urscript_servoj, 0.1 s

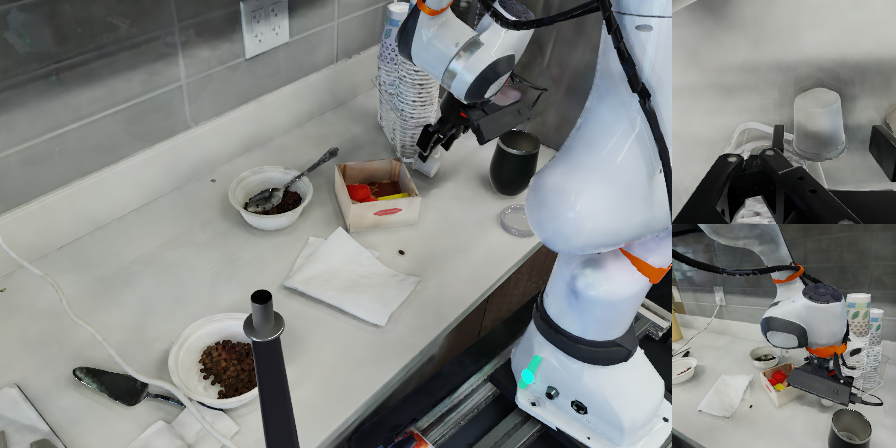R joints -19 14 -3 -143 60 169 -81, 461 -218 61, 33 3 -94, -2 100 2, 61. Camera -197 602 745, 58 -50 -65, -64 -77 2
servoj([-0.3326, 0.2371, -0.0442, -2.4975, 1.0397, 2.9508, -1.4171])
rq_move(69)

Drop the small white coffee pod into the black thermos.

servoj([-0.3649, 0.3621, 0.0079, -2.4104, 1.1334, 2.9854, -1.5023])
rq_move(71)
